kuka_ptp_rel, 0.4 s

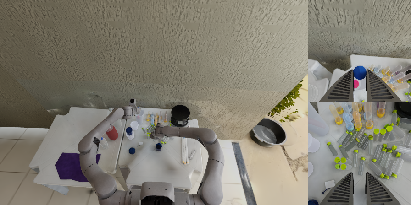R joints 42 -23 -115 -97 160 0 -54, 544 38 84, 31 14 -94, -9 -98 -17, 31. L joints -23 51 69 -90 -121 42 54, 737 201 255, 65 -6 -76, -1 -100 8, 31. Camera -72 -3 1317, 64 4 -76, 4 -100 -2

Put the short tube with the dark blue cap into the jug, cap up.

R: GRIP(33.1)
L: PTP_REL {A1 -1.01, A2 -7.30, A3 3.16, A4 13.51, A5 3.25, A6 3.47, A7 -5.97}
L: GRIP(26.4)
